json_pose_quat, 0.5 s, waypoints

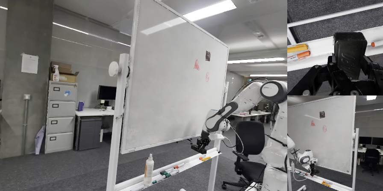R 475 -84 135, 20 -2 -98, 19 98 2, 44. Camera -123 1055 577, 78 -63 -5, -62 -78 12
{"arm": {"position": [0.475, -0.084, 0.135], "rotation": [0.101, 0.096, 0.990, 0.000], "gripper": 0.044}}

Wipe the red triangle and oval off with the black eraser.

{"arm": {"position": [0.437, -0.064, 0.323], "rotation": [0.212, 0.340, 0.916, 0.019], "gripper": 0.005}}
